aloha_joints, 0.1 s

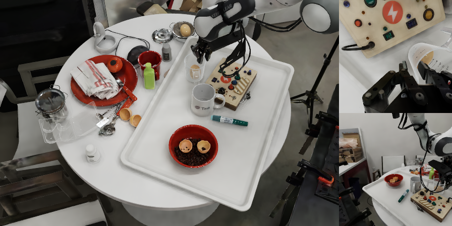R joints -15 57 -6 -85 16 144 -1, 664 -230 77, 5 9 -100, 50 86 10, 26. Camera 321 713 1148, 26 -51 -82, -89 -45 -1
[-0.270, 0.999, -0.104, -1.488, 0.277, 2.506, -0.025, 0.31]

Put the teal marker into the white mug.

[-0.265, 0.984, -0.110, -1.502, 0.272, 2.494, -0.020, 0.31]
